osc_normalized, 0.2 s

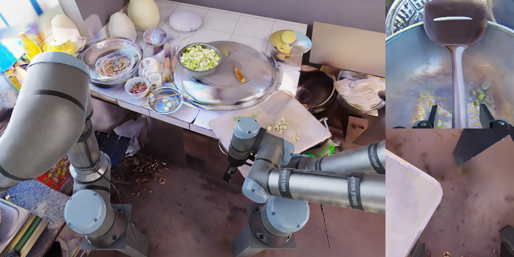R 205 -184 38, -6 3 -100, -85 53 7, 87. L -33 788 232, -38 44 -81, 77 64 -1, 52. Camera -193 -28 940, 57 1 -82, 0 -100 -1

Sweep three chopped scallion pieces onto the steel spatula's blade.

[0.000, 0.000, 0.000, 0.000, 0.000, 0.000, -1.00, 0.007, -0.004, 0.008, 0.000, 0.000, 0.000, -0.18]
